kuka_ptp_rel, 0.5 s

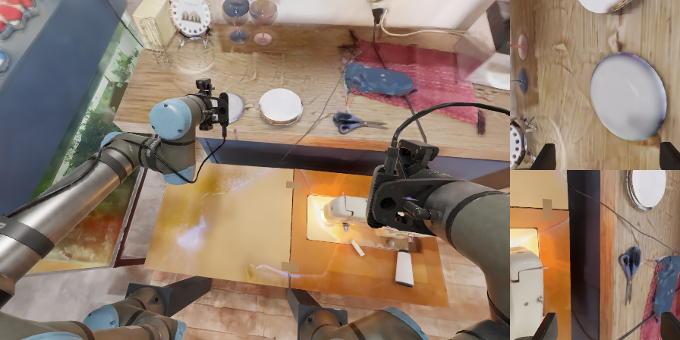R joints -63 -54 -114 -72 74 -67, 405 -332 435, 58 -1 -82, 82 0 58, 87. L joints -97 -103 -105 -16 96 85, 680 113 288, 71 -1 -71, -71 0 -71, 87. Camera 235 -103 843, 36 8 -93, 10 -99 -5

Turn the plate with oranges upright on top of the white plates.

R: GRIP(87.6)
L: PTP_REL {A1 0.44, A2 -12.20, A3 14.13, A4 -1.87, A5 -0.31, A6 0.31}
L: GRIP(86.4)
